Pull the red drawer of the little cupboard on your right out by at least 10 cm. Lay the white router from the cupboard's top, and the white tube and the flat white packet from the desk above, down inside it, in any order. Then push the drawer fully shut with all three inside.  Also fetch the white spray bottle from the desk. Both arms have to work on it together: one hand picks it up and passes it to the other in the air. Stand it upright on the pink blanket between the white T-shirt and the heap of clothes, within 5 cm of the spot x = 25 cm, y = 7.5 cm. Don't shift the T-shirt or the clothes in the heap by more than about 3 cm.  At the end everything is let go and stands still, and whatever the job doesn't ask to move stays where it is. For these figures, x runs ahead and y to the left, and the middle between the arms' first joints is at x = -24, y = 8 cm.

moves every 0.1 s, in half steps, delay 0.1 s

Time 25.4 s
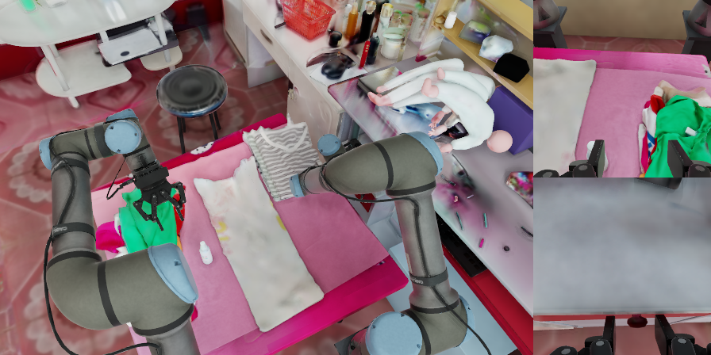C554 R584834492546586521543499410036 L433753392536571439414501449055

hold
hold
hold
hold
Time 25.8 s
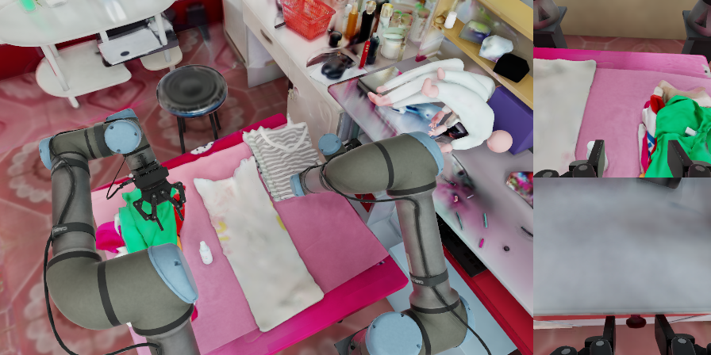C554 R584834492545587521543499410036 L433753392536571439414501449055

hold
hold
R500500498498500500500
hold
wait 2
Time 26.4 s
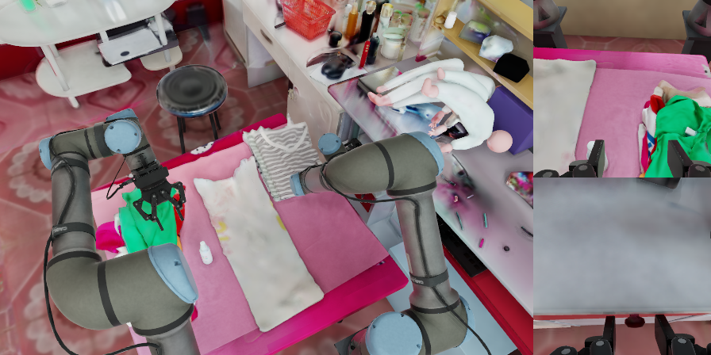C554 R584834492546587520543498410036 L433753392536571439414501449055

hold
hold
R500500500498500498479
R500500500498500498479
R500500500500500500481
